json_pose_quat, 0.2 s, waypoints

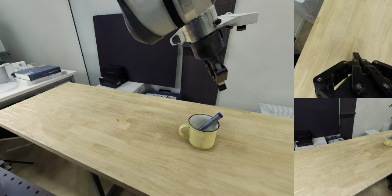R 530 -402 204, 14 -43 -89, -96 -28 -1, 2. Camera 78 -342 392, 81 34 -47, 35 -93 -6
{"arm": {"position": [0.530, -0.402, 0.204], "rotation": [0.132, 0.777, -0.586, 0.187], "gripper": 0.002}}

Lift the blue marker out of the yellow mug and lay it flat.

{"arm": {"position": [0.524, -0.392, 0.192], "rotation": [0.132, 0.784, -0.572, 0.202], "gripper": 0.040}}
